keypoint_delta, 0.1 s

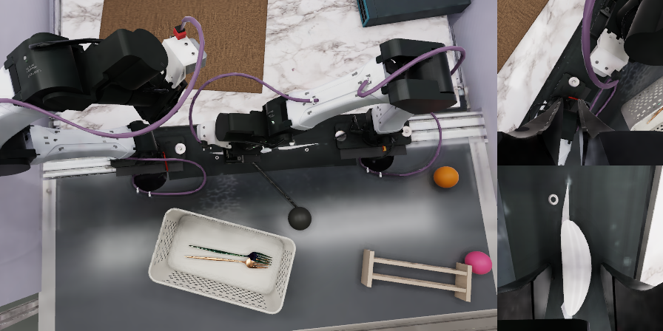R -24 834 167, -48 88 -5, -10 0 99, 54. L -153 596 204, 45 85 26, 60 -7 -80, 18. Camera 849, 0 99 14, 100 0 0

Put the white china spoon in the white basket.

R500500500500500496500500504 L497517517493502507497501499
